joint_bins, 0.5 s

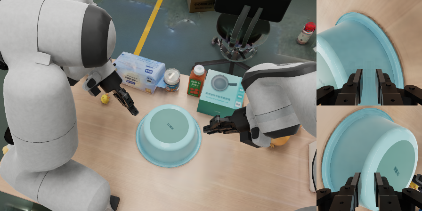R joints 34 -8 -25 -161 64 134 74, 323 -74 142, -8 68 -73, -25 69 68, 16. L joints -10 19 24 -138 -46 109 -141, 357 208 85, -33 -68 -65, 42 51 -75, 16. Camera -109 -14 968, 49 13 -86, 26 -97 0

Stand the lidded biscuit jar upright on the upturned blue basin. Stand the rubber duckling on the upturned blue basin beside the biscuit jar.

136 138 152 167 74 119 150 167 122 117 127 140 168 126 157 48
